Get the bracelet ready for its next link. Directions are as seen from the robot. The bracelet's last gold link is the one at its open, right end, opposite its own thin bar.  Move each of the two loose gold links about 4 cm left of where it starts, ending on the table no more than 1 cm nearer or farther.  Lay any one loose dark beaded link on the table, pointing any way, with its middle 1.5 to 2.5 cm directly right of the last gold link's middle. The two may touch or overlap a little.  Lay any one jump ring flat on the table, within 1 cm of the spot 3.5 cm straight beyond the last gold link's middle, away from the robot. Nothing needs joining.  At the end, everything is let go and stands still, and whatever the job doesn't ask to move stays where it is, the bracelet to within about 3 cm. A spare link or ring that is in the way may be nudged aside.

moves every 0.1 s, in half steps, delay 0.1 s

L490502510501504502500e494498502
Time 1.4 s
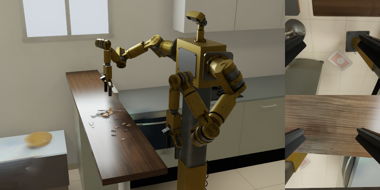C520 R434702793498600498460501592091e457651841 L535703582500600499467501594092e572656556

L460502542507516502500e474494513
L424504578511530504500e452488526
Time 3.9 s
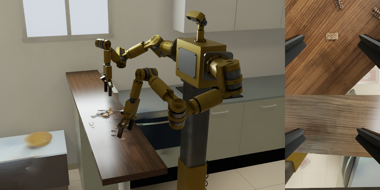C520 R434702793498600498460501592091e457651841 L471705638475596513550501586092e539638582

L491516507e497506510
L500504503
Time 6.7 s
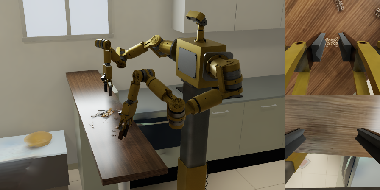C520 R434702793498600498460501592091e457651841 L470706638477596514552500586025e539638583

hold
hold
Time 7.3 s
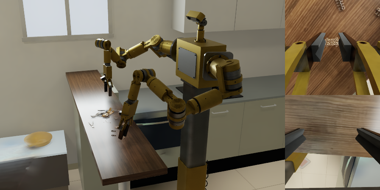C520 R434702793498600498460501592091e457651841 L471706636476596514552500586025e540638581

L510508471
L510508474
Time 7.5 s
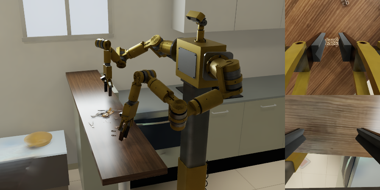C520 R434702793498600498460501592091e457651841 L472706633476596514552500586025e541639579

L507510479
L505510483
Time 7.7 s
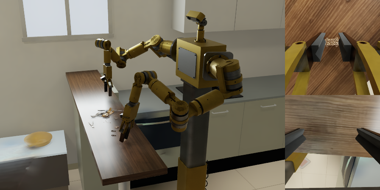C520 R434702793498600498460501592091e457651841 L473707631477596514552500586025e542640577

L504512489
L502512493
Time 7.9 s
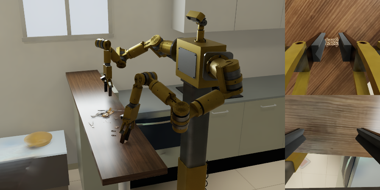C520 R434702793498600498460501592091e457651841 L473708630477596514551500586025e543640576

L502508499500498500514
L502504499500498500514
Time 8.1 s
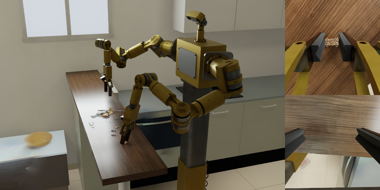C520 R434702793498600498460501592091e457651841 L473709630477596514551500586028e544641576

L502502499500500500510
hold
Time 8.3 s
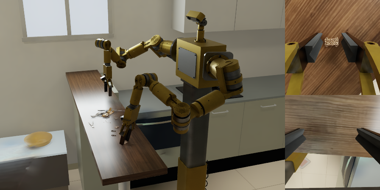C520 R434702793498600498460501592091e457651841 L473709629477596514551500586038e544641576

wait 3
L498488501
L500476503
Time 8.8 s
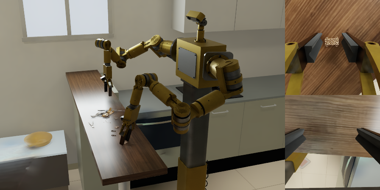C520 R434702793498600498460501592091e457651841 L474709629477596514551500586038e543640576

L498470501
L497470502
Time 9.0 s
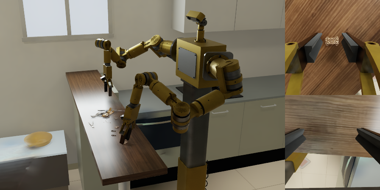C520 R434702793498600498460501592091e457651841 L474706629477596514551500586038e543639576

L497470502
L497470502
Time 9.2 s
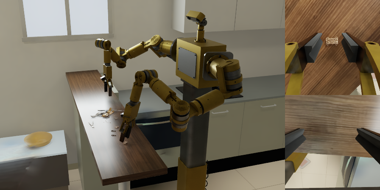C520 R434702793498600498460501592091e457651841 L473703629477596514551500586038e542637576

L497468502
L498476501
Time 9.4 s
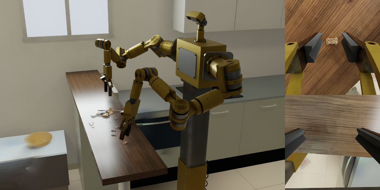C520 R434702793498600498460501592091e457651841 L473700630477596514551500586038e542636576

L497488500
L497498500
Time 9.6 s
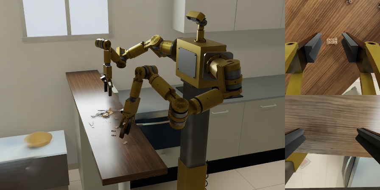C520 R434702793498600498460501592091e457651841 L473699629477596514551500586038e541635577

hold
hold
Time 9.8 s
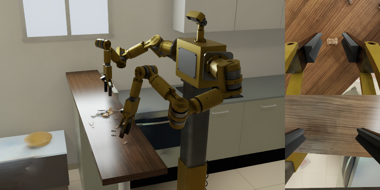C520 R434702793498600498460501592091e457651841 L473699630477596514551500586038e541635577

hold
L501502514500506500500e495496507
L503512552499522496500e483484524
L505522593498540494500e466468547
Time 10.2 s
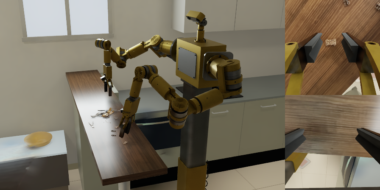C520 R434702793498600498460501592091e457651841 L474701637480597516561499579038e539633580

L502524618498550494500e458456567
L501522622496552495500e457448581
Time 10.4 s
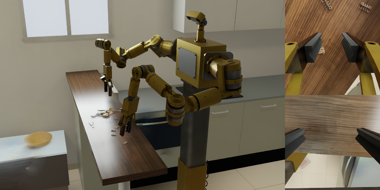C520 R434702793498600498460501592091e457651841 L474704650486597519575497566038e534628587

L494518615496548498500e461444585
L488512594497540502500e472448577
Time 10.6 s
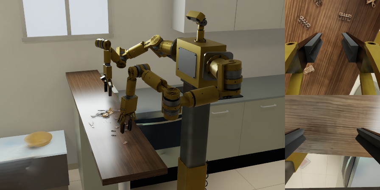C520 R434702793498600498460501592091e457651841 L474706659490597520584497554038e531624594

L484506569498530504500e480458562
L486502540498518504500e490472542
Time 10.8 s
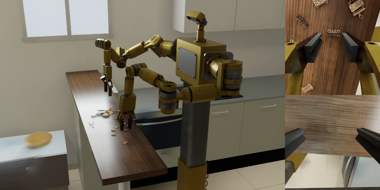C520 R434702793498600498460501592091e457651841 L472707667491597521590499544038e529620600

L494498515497506502500e497488518
hold
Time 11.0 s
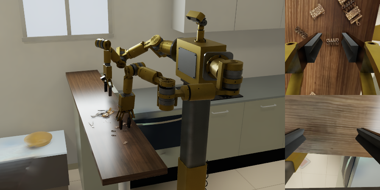C520 R434702793498600498460501592091e457651841 L472707669491597521591500541038e528618603

hold
hold
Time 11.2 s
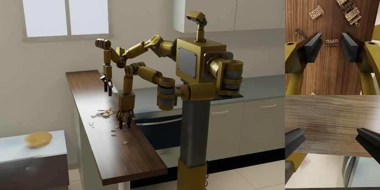C520 R434702793498600498460501592091e457651841 L472707669491597520591500542038e528618603

hold
L500506497500496500500
L502512493500494500500
L504514492500494500500
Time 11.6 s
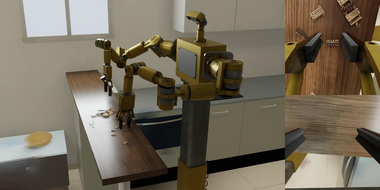C520 R434702793498600498460501592091e457651841 L472707669490597520590500543038e528618602

L503514495
L502514499
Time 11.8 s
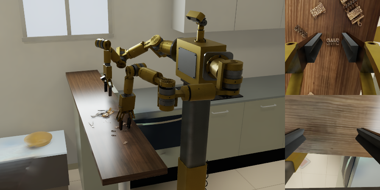C520 R434702793498600498460501592091e457651841 L472708668489597520589500545038e529619602

L502512499
L502506499500500500482
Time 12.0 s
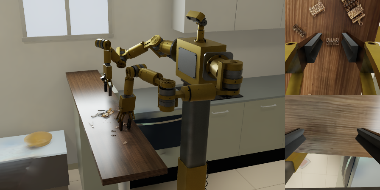C520 R434702793498600498460501592091e457651841 L472709669490597520589500545036e529620601

L500502500500500500482
L502500499500500500488
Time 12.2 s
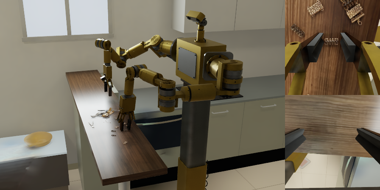C520 R434702793498600498460501592091e457651841 L473709669490597520589500545026e529620601

L499500498500500500494
L500500500500500500494
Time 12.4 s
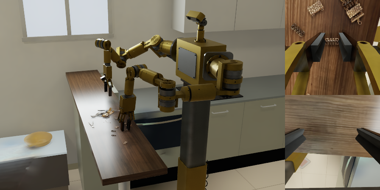C520 R434702793498600498460501592091e457651841 L472709668490597520589500545026e529620601

L499500498500500500494
L500488500500500500504
L500476503
L498472504
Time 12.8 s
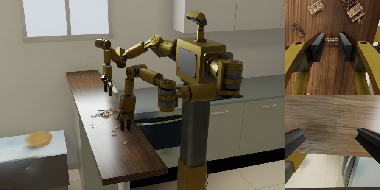C520 R434702793498600498460501592091e457651841 L473708668490598520589500545026e529619601

L495476504
L497486502
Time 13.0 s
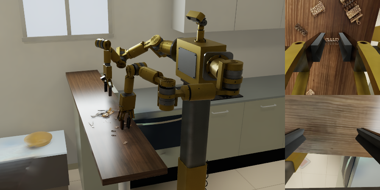C520 R434702793498600498460501592091e457651841 L472705668490598520589500545026e529618601

L500494503
L501500502
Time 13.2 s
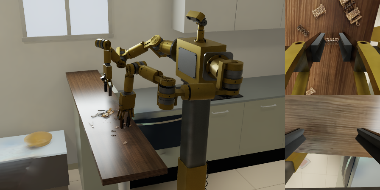C520 R434702793498600498460501592091e457651841 L472705668489597520589501545026e528617602

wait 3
L489504532502496503500e496504521
L471510608511484507500e492518563
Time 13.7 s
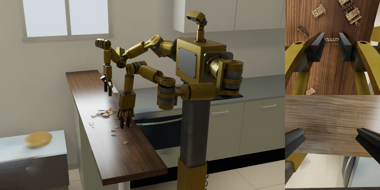C520 R434702793498600498460501592091e457651841 L471704671488597520588501547026e528618604

L469514666517476509500e491528594
L487514644515484506500e496524578
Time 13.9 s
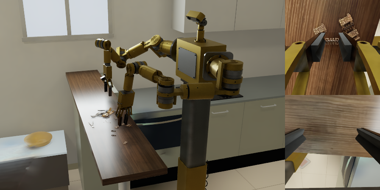C520 R434702793498600498460501592091e457651841 L466705687482595525583501556026e527619612

L505508567507498502500e499512534
L505502516
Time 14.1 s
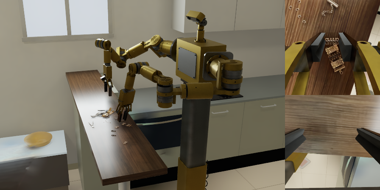C520 R434702793498600498460501592091e457651841 L466706696480594528582500557026e527621617

hold
hold
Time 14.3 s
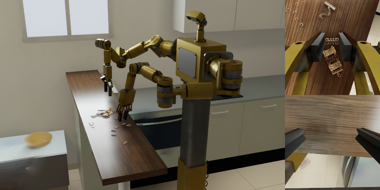C520 R434702793498600498460501592091e457651841 L466706696480594528582500557026e527621617

hold
L500504497e500504497
L502512493e501508494
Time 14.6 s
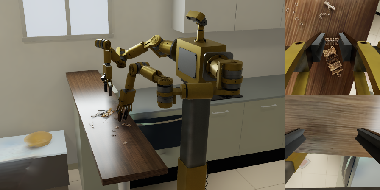C520 R434702793498600498460501592091e457651841 L466707696480594528582500557026e527622617

L502514493e501508494
L501508494e500504497
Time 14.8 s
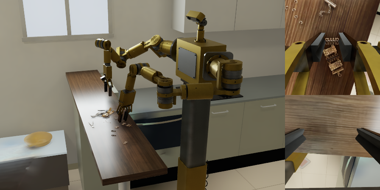C520 R434702793498600498460501592091e457651841 L466708695480594528582500557026e527622616

hold
hold
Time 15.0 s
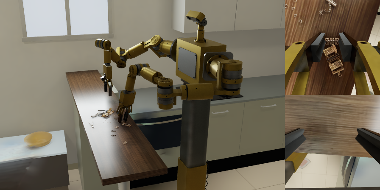C520 R434702793498600498460501592091e457651841 L466708695480594528582500557026e527623616

hold
hold
L500500500500498500514
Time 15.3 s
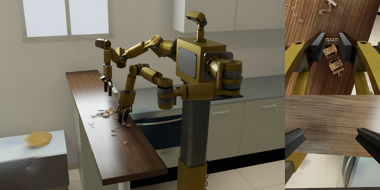C520 R434702793498600498460501592091e457651841 L466708695480594528582500557028e527623616

L500500500500498500512
L500500500500500500509
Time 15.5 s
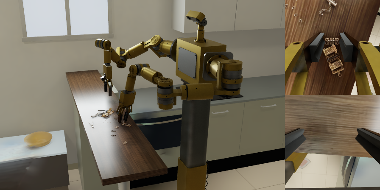C520 R434702793498600498460501592091e457651841 L466708695480594528582500558037e527623616

hold
hold
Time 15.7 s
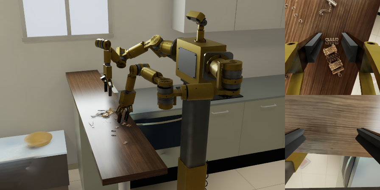C520 R434702793498600498460501592091e457651841 L466708695480594528582500557037e527623616

hold
L500488503500500500487
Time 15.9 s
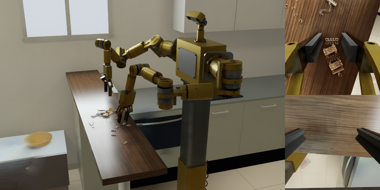C520 R434702793498600498460501592091e457651841 L467708695480594528582500558035e527622616

L500476503500500500487
L497474502500500500492
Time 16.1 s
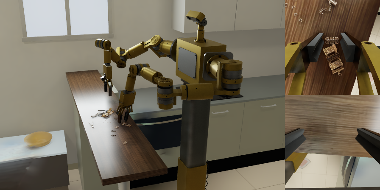C520 R434702793498600498460501592091e457651841 L467707695480594528582500558024e527622616

L497486502
L498494501
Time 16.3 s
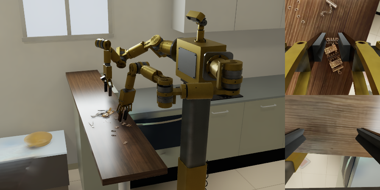C520 R434702793498600498460501592091e457651841 L466705695480594528582500558023e527621616

hold
hold
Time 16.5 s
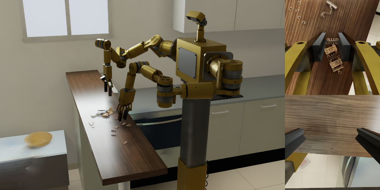C520 R434702793498600498460501592091e457651841 L465705695480594528581500559023e527620617

L473500501502490503500e500502503
L419502501512470511500e501510504
L383502494518458516500e501518502
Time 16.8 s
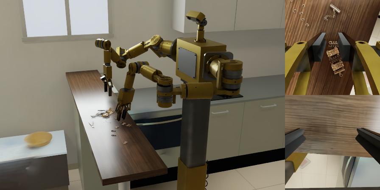C520 R434702793498600498460501592091e457651841 L458703697473592530575500566023e527621617

L407504490514466512500e502516503
L464504493505486503500e501506504
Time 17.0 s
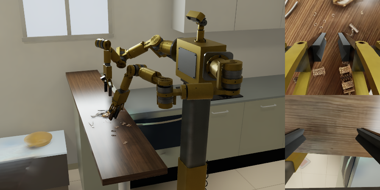C520 R434702793498600498460501592091e457651841 L446704695464588531565500576023e527623617

L495504497
hold
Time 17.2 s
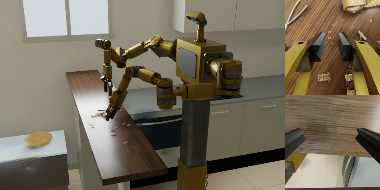C520 R434702793498600498460501592091e457651841 L446704695464588531564500577023e527623617

hold
hold
L500506500500500500477
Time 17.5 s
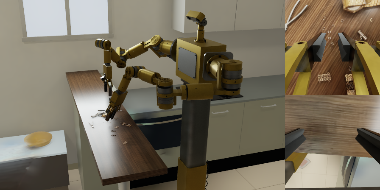C520 R434702793498600498460501592091e457651841 L446704695464588531564500577023e527623617

L501514502500500500477
L501516502500500500488
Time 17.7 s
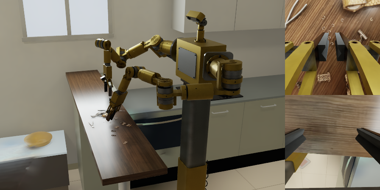C520 R434702793498600498460501592091e457651841 L446706695464588531564500576000e527624617

L502516499
L500514497
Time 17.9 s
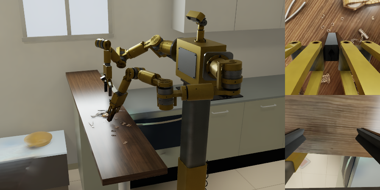C520 R434702793498600498460501592091e457651841 L446707695464588531565500576000e527624617

L500510500
L499508498
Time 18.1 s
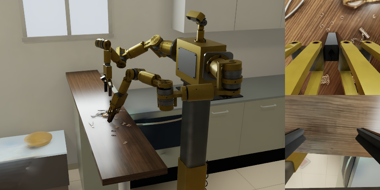C520 R434702793498600498460501592091e457651841 L446708695464588531565499576000e527625617

L499506496
L506504495
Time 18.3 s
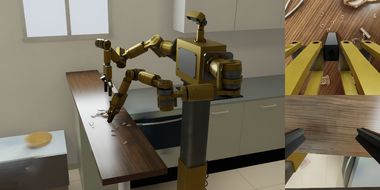C520 R434702793498600498460501592091e457651841 L446708695464588531565499576000e527625617

L512506493
L518504491
